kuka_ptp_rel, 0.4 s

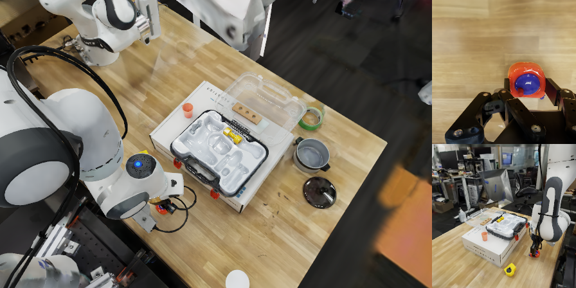R joints -9 33 1 -154 5 187 -12, 357 -54 39, -1 0 -100, 2 100 0, 54. Camera 269 -351 1001, 36 28 -89, 62 -78 1

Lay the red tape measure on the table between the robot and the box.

PTP_REL {A1 -0.11, A2 0.71, A3 0.07, A4 0.19, A5 0.02, A6 0.52, A7 -0.08}
GRIP(14.8)
